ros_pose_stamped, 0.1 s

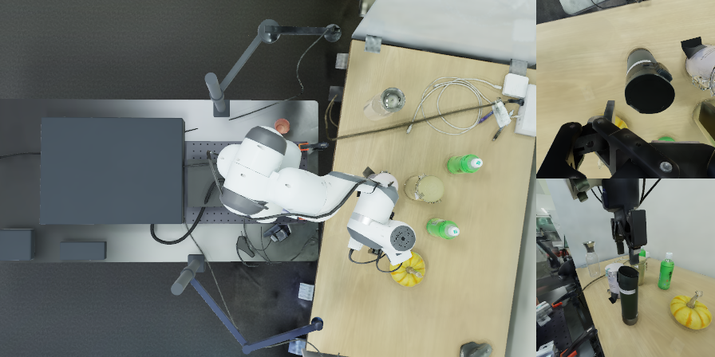R 337 -161 262, 2 -2 -100, 34 94 -2, 88. Camera -67 -12 2013, 3 1 -100, 100 0 3
pose: {position: {x: 0.3367, y: -0.1614, z: 0.2619}, orientation: {x: 0.174, y: 0.985, z: -0.010, w: 0.010}}
gripper: {position: 0.0878}

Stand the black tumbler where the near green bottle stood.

pose: {position: {x: 0.3366, y: -0.1629, z: 0.2201}, orientation: {x: 0.174, y: 0.985, z: -0.009, w: 0.004}}
gripper: {position: 0.0880}
